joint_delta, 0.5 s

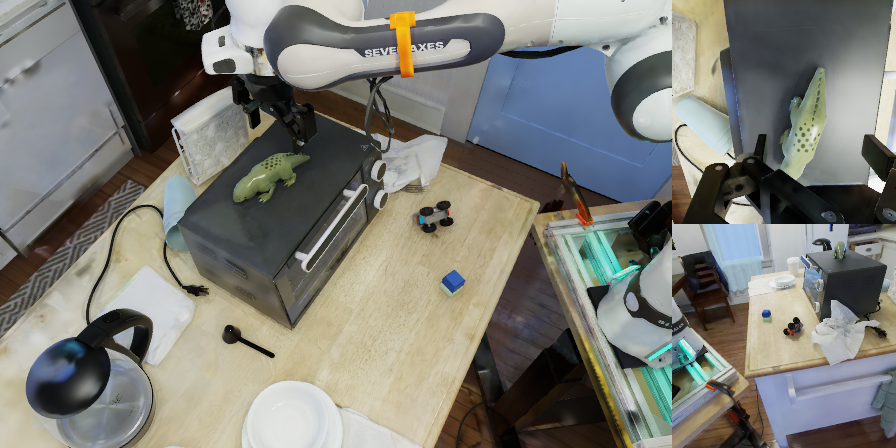R joints -31 30 10 -71 -7 101 -67, 651 -288 306, 2 -2 -100, -73 68 -2, 88. Camera 636 334 955, -8 -56 -83, -99 14 0

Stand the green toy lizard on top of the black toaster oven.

R504510503547507449495499
